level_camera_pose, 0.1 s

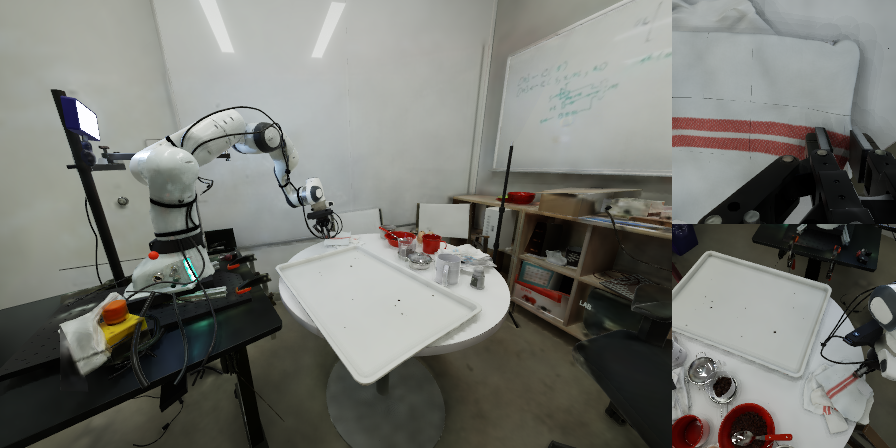R -75 426 1229, 17 98 -3, -98 17 10, 18. Camera 465, -1 27 96, 100 5 0
R481607557517598497402517510018

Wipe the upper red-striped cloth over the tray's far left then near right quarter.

R481607557517598498402517509000
